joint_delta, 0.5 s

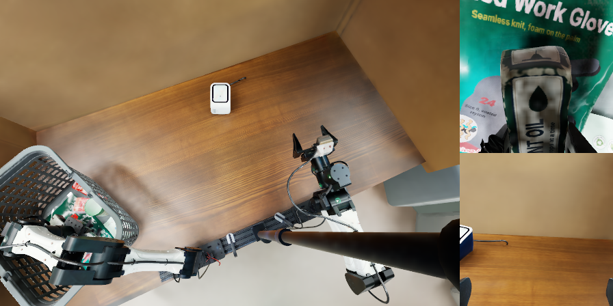R joints -3 1 1 1 4 -6, 244 -279 205, 99 -14 2, -14 -98 12, 101. L joints 56 127 106 -74 0 14, 225 591 74, -4 -6 -100, 67 -74 2, 35. Camera 52 100 936, 30 -12 -95, -37 -93 0

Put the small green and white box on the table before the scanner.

L462367651396505477465
